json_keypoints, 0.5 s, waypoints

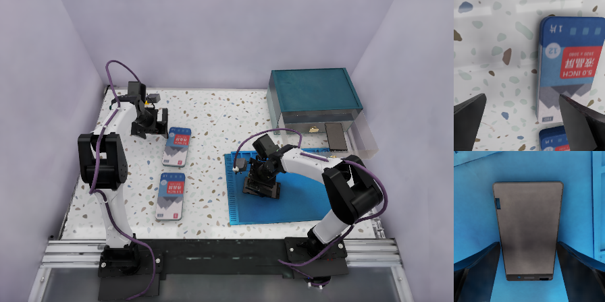R 239 -155 26, 7 32 -95, 97 -26 -2, 69. L 466 244 73, 33 -19 -92, -16 -98 15, 86. Camera -158 30 957, 51 -6 -86, -8 -100 2
{"right": {"points": [230.1, -193.3, 139.2, 195.4, -143.7, 26.4, 281.7, -166.9, 25.0]}, "left": {"points": [425.6, 267.5, 184.0, 457.2, 192.4, 81.0, 473.9, 296.3, 65.3]}}

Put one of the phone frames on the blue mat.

{"right": {"points": [231.3, -191.0, 139.0, 202.3, -144.2, 26.0, 275.0, -161.7, 24.9]}, "left": {"points": [425.7, 267.5, 184.0, 457.2, 192.4, 81.0, 473.9, 296.3, 65.3]}}
